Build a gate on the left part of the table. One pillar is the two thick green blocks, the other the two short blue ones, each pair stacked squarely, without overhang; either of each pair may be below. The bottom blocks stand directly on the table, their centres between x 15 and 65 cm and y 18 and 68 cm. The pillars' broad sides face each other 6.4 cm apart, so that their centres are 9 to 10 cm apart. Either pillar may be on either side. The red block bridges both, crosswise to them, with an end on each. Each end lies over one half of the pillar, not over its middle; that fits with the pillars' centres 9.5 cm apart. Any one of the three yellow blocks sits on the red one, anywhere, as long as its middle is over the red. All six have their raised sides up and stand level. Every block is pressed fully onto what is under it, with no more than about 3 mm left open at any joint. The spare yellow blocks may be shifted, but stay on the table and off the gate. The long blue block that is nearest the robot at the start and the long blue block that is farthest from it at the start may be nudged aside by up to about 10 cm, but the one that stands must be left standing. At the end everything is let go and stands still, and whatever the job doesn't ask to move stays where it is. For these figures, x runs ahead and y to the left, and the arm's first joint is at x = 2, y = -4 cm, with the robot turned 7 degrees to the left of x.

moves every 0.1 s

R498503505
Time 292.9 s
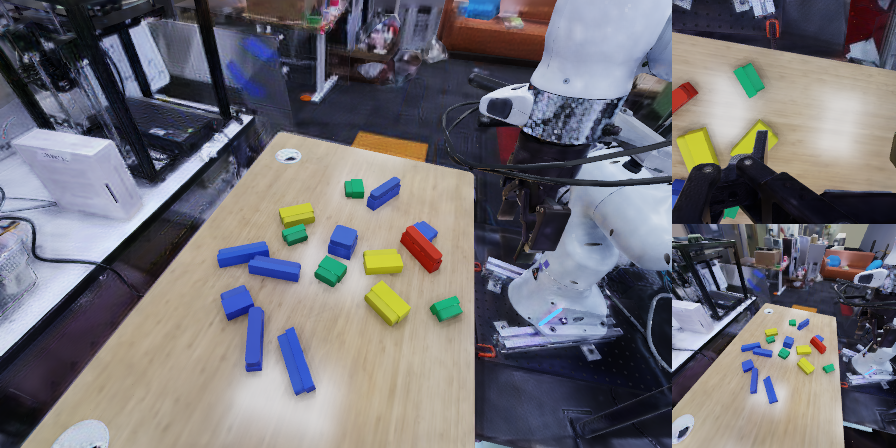C546 R569587328510599489486490402088e681522353

R496505510500499499500
R492512522500499498500
R487518534501498497500
R487516532501498497500
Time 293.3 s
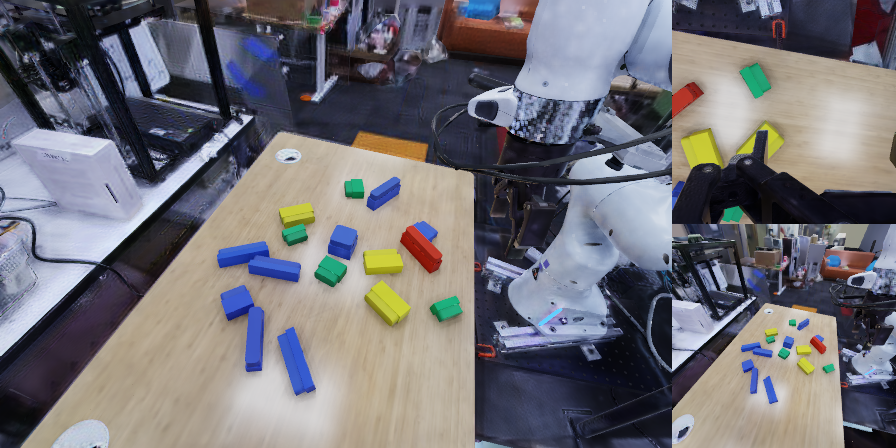C546 R568589332512599488486490401088e679521353

R485518535501498497500
R484519537502498497500
R483521542502497496500
R482523544502497496500
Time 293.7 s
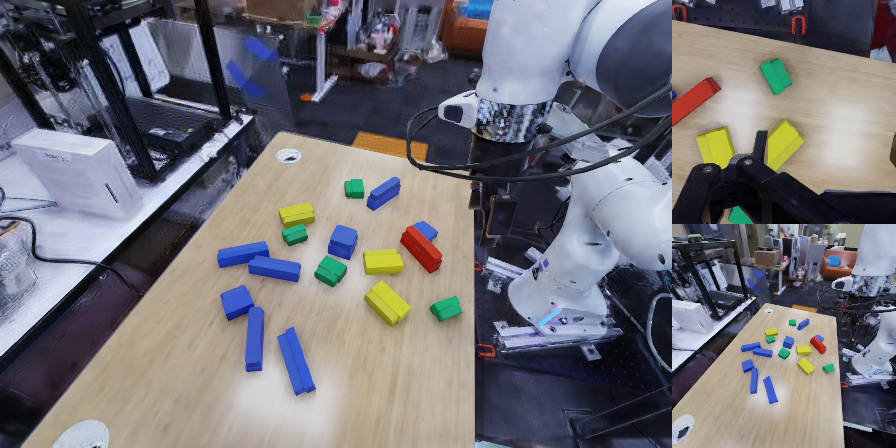C546 R564595342516598489487491401088e672517353

R482524545501497496500
R482524545501497496500
R486516533501497497500
R486515533502497497500
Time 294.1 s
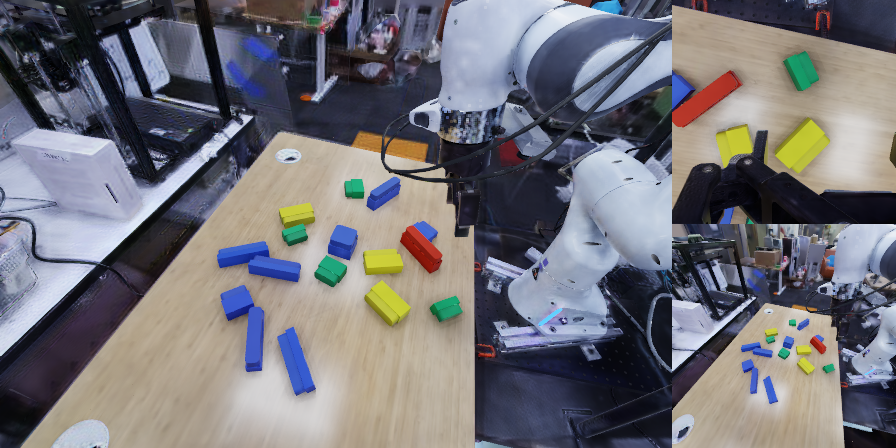C546 R560602354521597489489491401088e664513353

R484514535502497497500
R482515541502497496500
R485511533502497497500
R484513535502497496500
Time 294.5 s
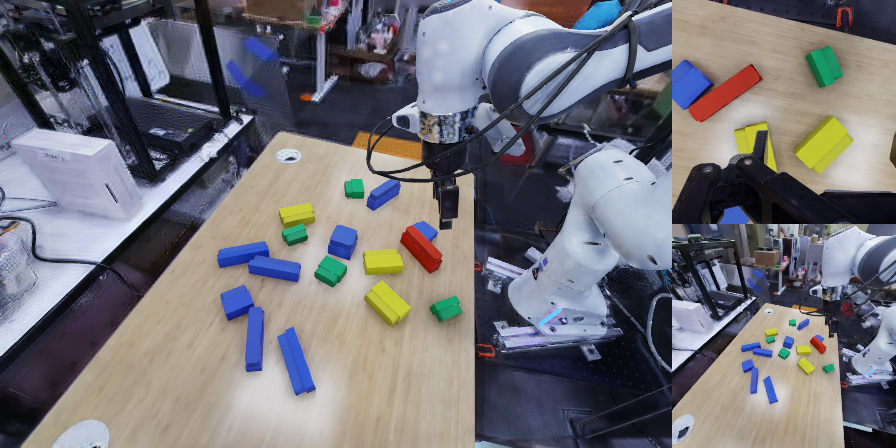C546 R557607363524597490490493401088e656511354

R483515537502497496500
R481517542502497496500
R485513533502497497500
R484514535501497497500
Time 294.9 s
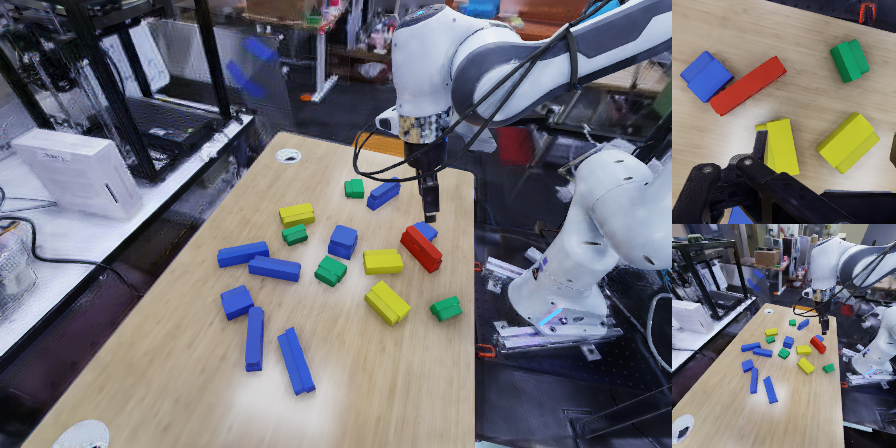C546 R553612371527596491491494401088e647509356

R483515537502497497500
R481517543502497496500
R485513534502497497500
R484514536502497496500
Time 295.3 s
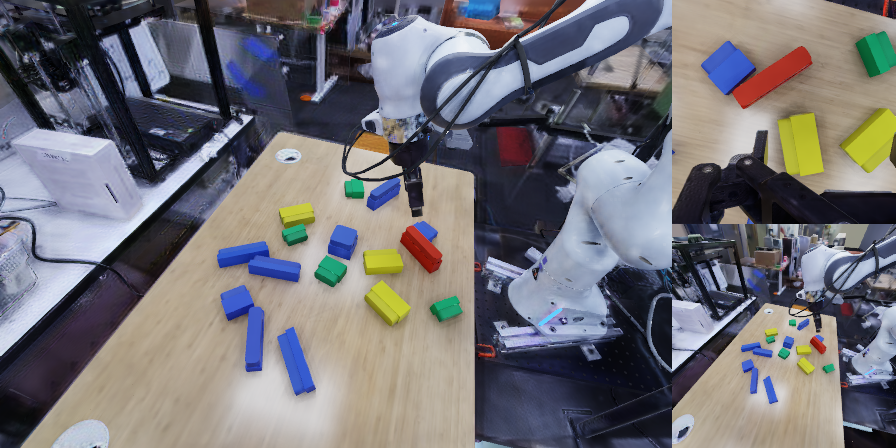C546 R549618381531595492493494400088e636508358

R483516538502497496500
R482518543502496496500
R485513534501497497500
R485515536501497496500
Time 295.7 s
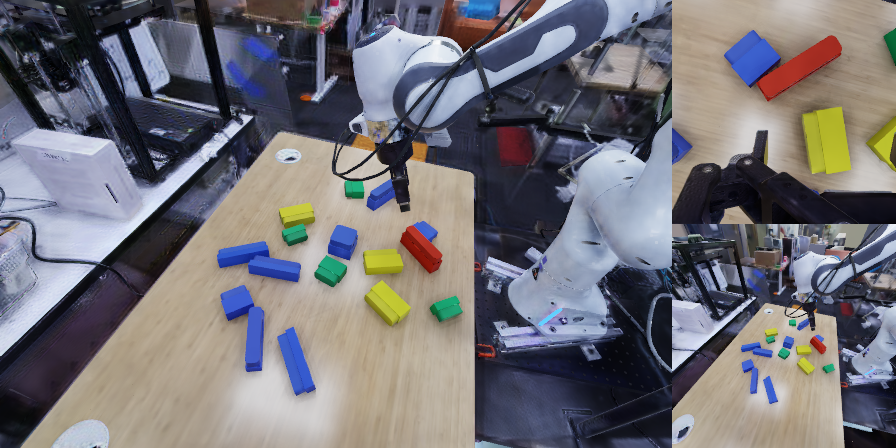C546 R546622389534594493494495400088e628509360

R484516538502497496500
R482518544502496496500
R485514535502497497500
R484515536502497496500
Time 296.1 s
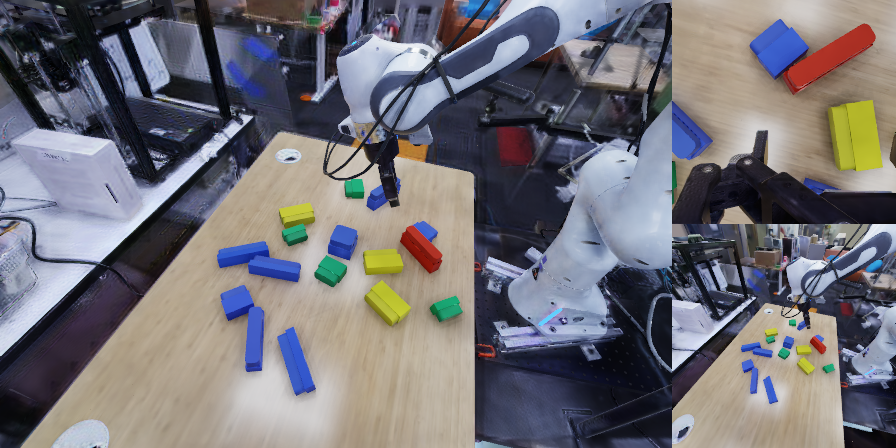C546 R542628400538592494496496400088e616511364

R484516539502496496500
R482518543502496496500
R486514535502497497500
R485515537502497496500
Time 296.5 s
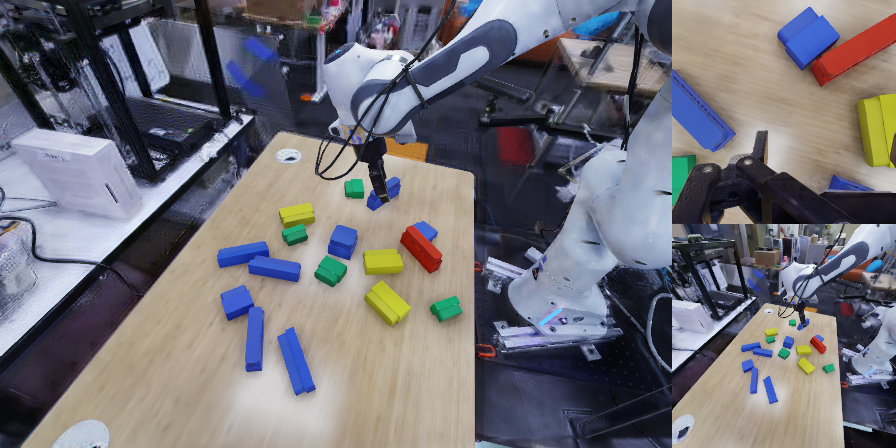C546 R538633409541591496497497400088e607514367

R484516539502496496500
R482518544502496495500
R486514535502497496500
R486516537501497496500
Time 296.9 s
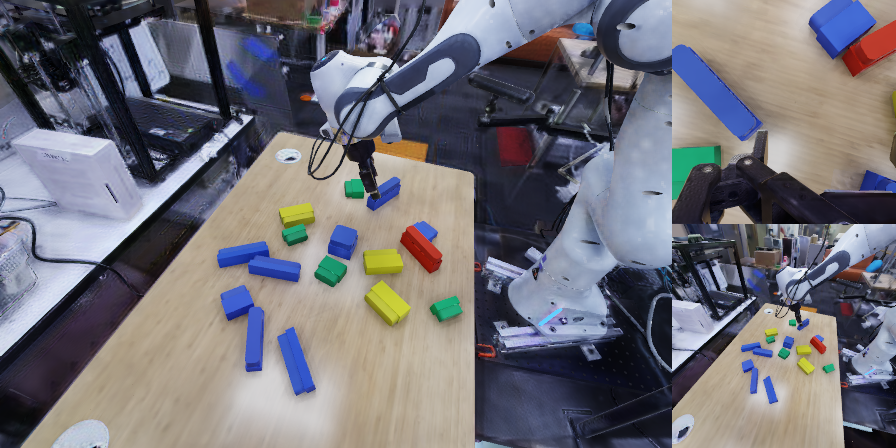C546 R534639418544590497499498400088e598519371

R486516538501496495500
R484517543502496495500
R488512535501497495500
R488514536501497494500
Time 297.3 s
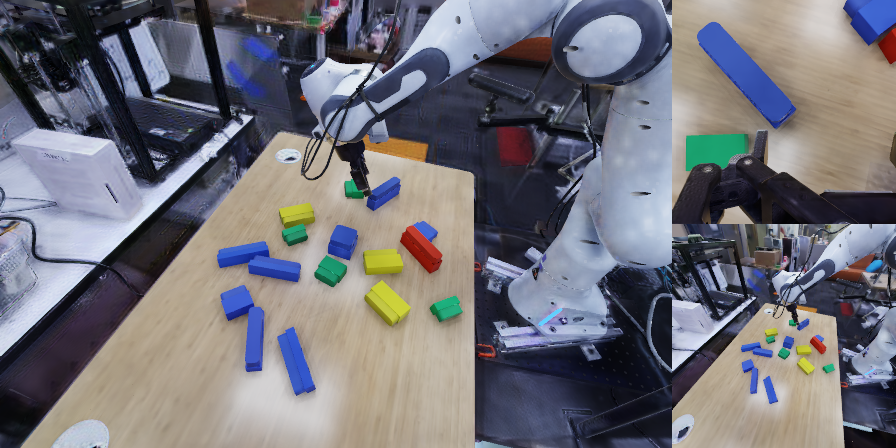C546 R531644427546589499501498400088e591524374

R488514538501497494500
R486516542501496494500
R489511534501497495500
R489513535501497494500
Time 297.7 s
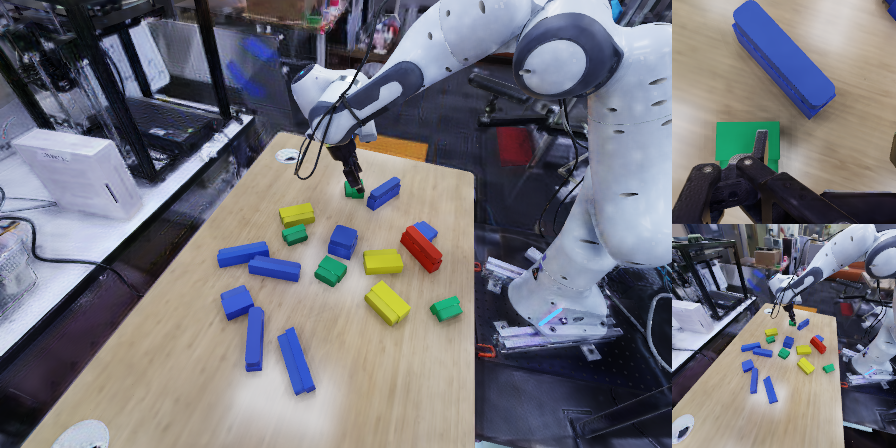C546 R527649436549587500503499400088e583531379

R489514536501497494500
R488514537501497494500
R491510530501497495500
R492509527501497495500
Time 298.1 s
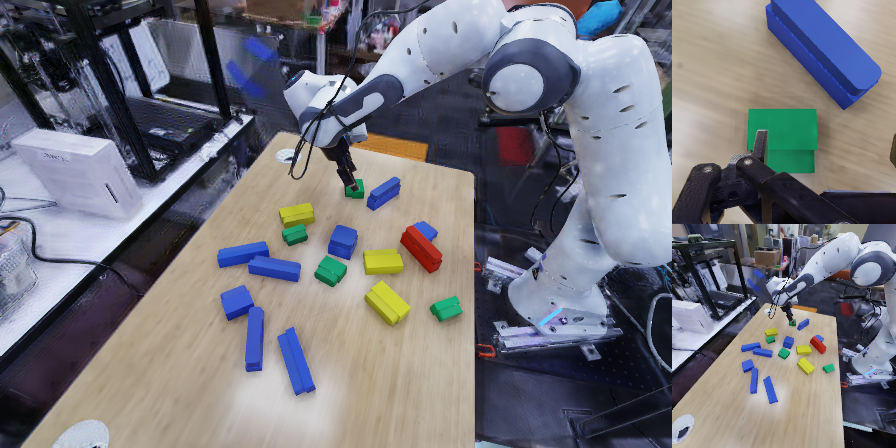C546 R524655445552586501504499400088e577540383

R493506523501497495500
R494504522501498496500
R495503519501498496500
R497503517501498497500
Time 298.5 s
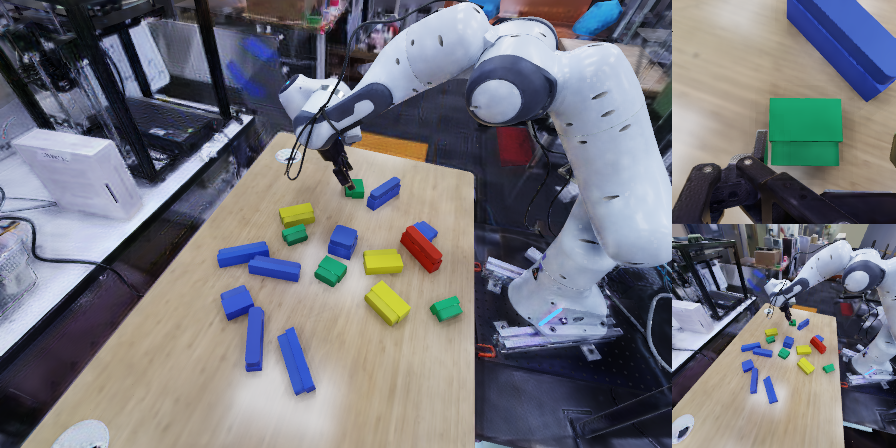C546 R522658450553584502505500400088e573546386

R499503515500498497500
R500502513500498497500
R501502511500498497500
R502503508500498497500
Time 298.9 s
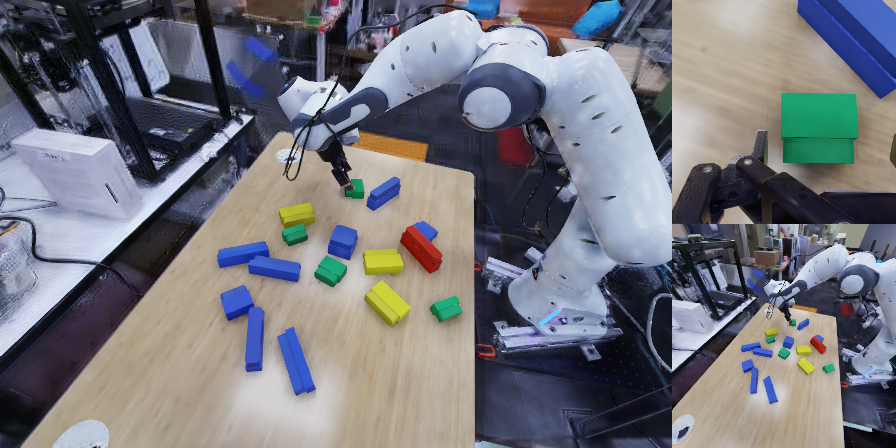C546 R521660452554584503505500400088e572549387

R503503506501498497500
R503502505
R503499505
R501497505
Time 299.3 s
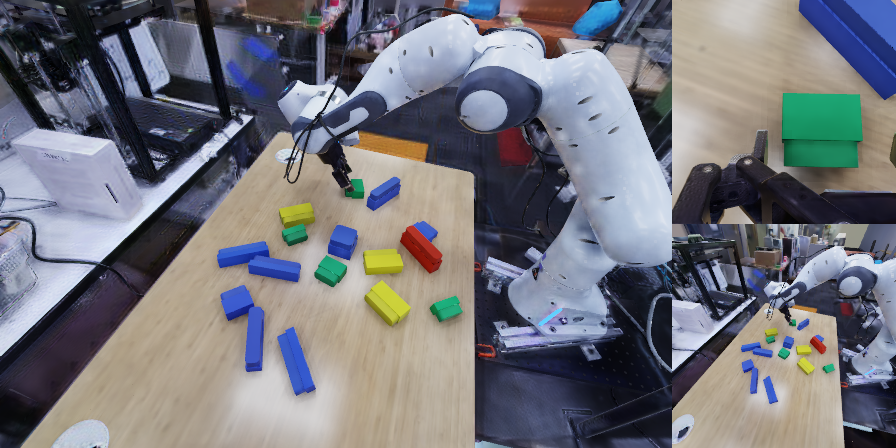C546 R522661452555583503506499400088e572550387

R501496505
R501496505
R501496505
R501497504
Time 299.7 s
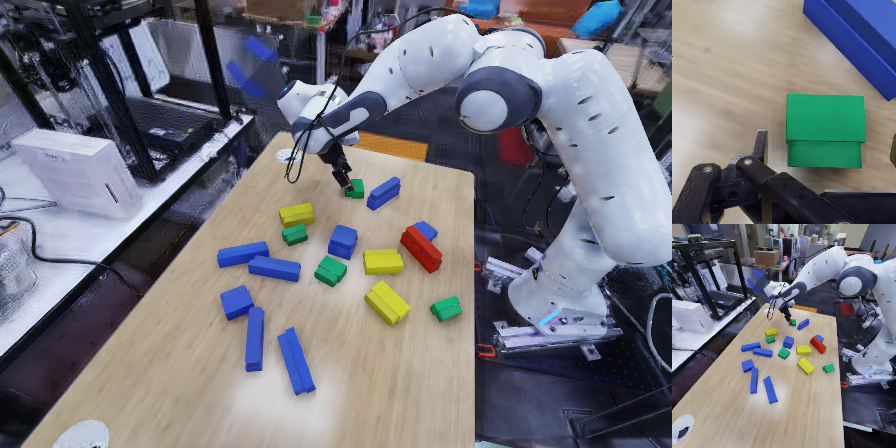C546 R522661453555583504507500400088e571550387

R501498502
hold
hold
hold
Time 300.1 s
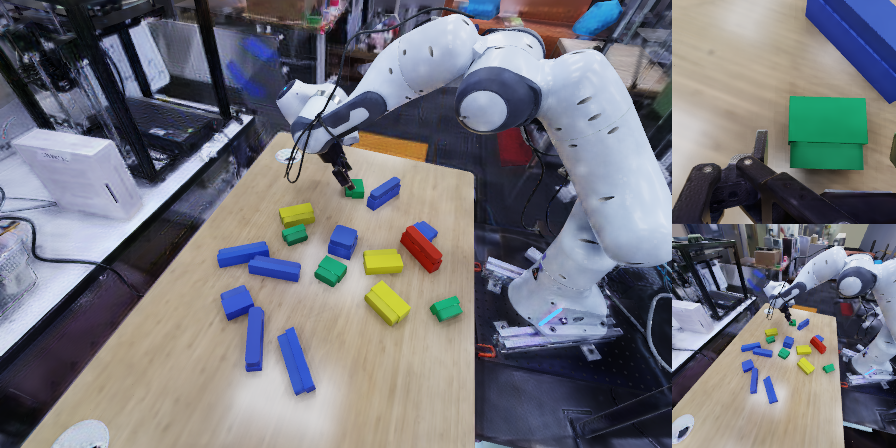C546 R522660454556583504507500400088e571550388

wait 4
R500502501499501500500
R501504502
R503511502
R504515501
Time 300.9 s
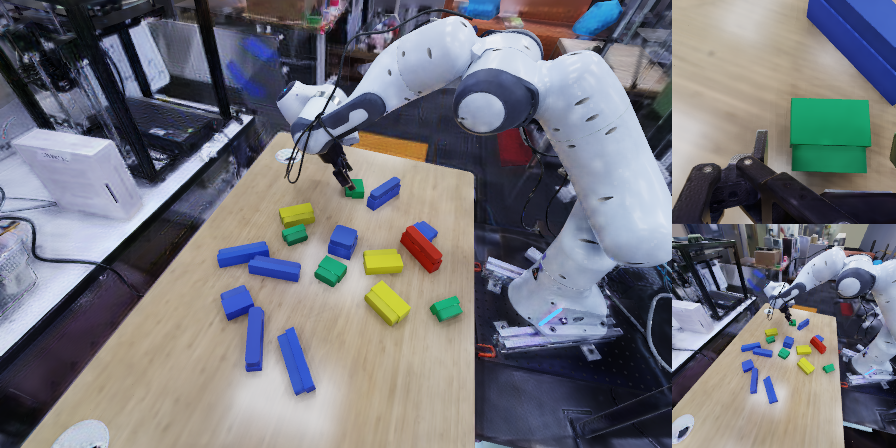C546 R523662454557582504507500400088e571551388

R503516500
R502516500
R500515501
R500513501500501503500
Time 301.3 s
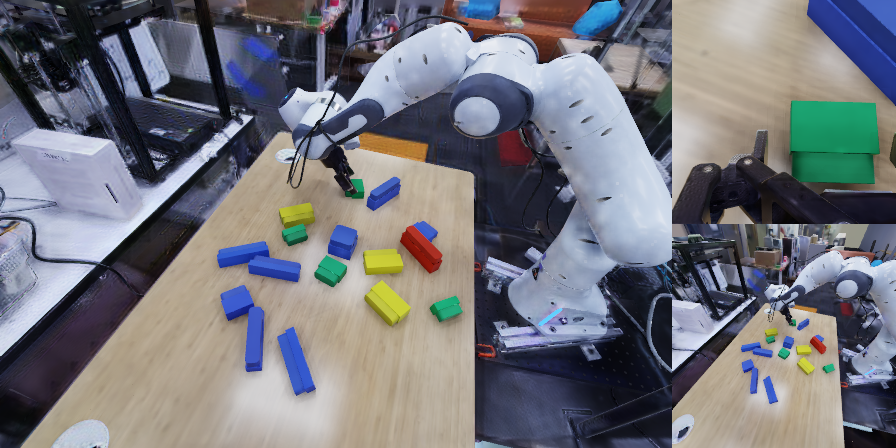C546 R525665454558581503507499400088e570553389

R500511500500501503500
R501510499500501503500
R502509498500501503500
R502509496500501503500
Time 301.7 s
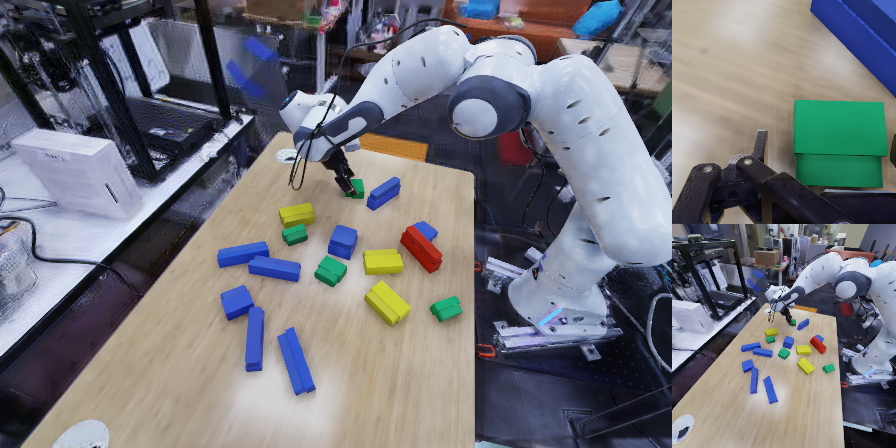C546 R525667455558581503507499400088e570554389

R503508496500501503500
R503507495500501503500
R502506496500501503479
R501505496500501503479
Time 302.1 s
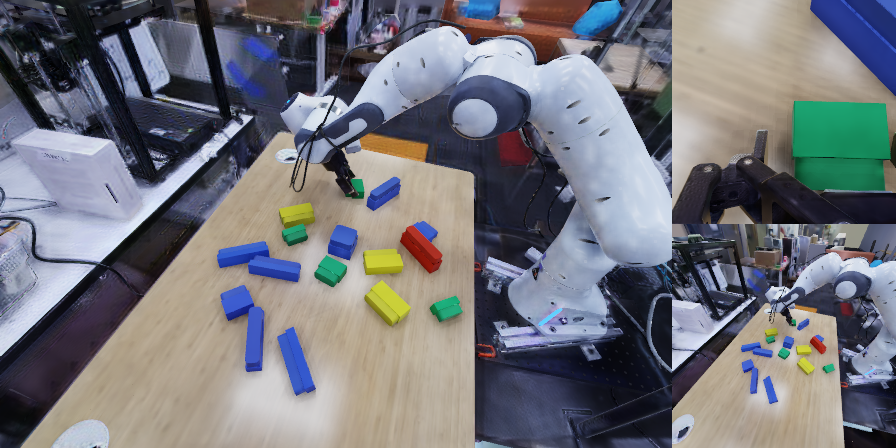C546 R526668455558581503507499400080e570554389

R501504496500501503479
R501503496500501503494
R501503496500501503500
R501502496
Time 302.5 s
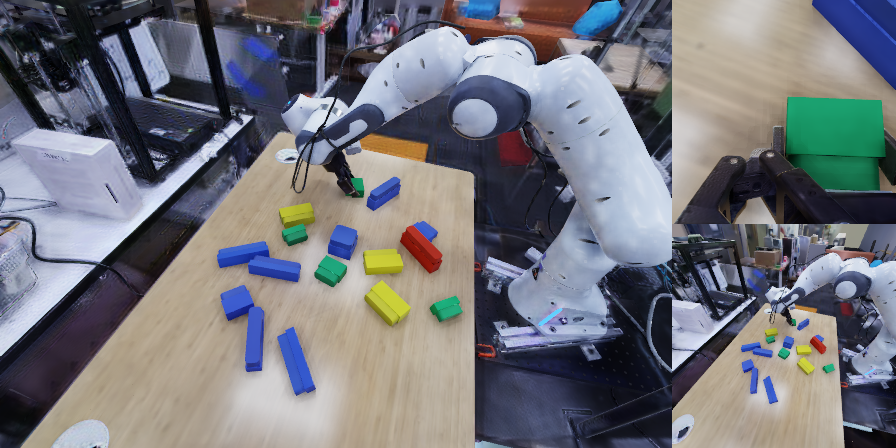C546 R526670455557582504507499400066e570554389

R501499496
R501497496
R500497496
R499498496
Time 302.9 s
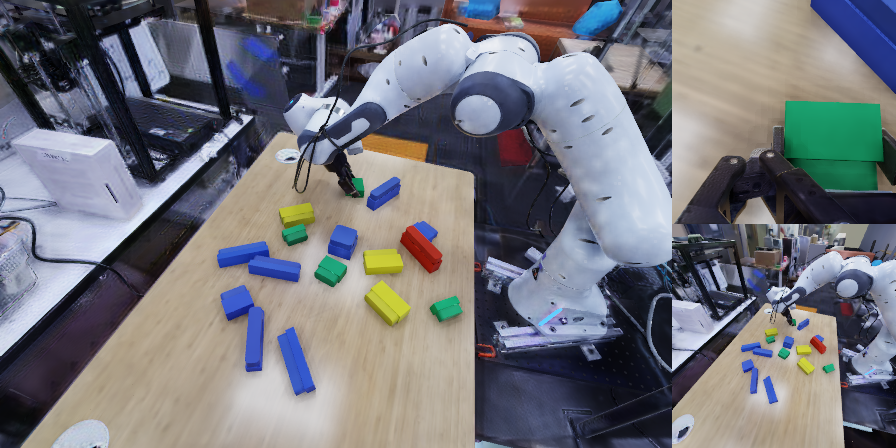C546 R526669454556582504507500400066e571552389

R499500497
R499501498500501501460
R499502499500501500460
R500502500500500500460
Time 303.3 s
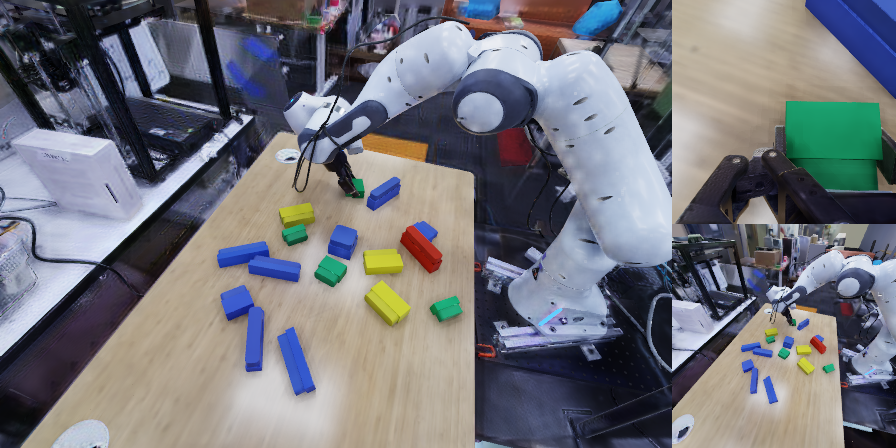C546 R526668454556583503506500400064e571551389

R500500500500500500460
R500500500500500500460
R499499500500500500460
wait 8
R500494501
R500488501
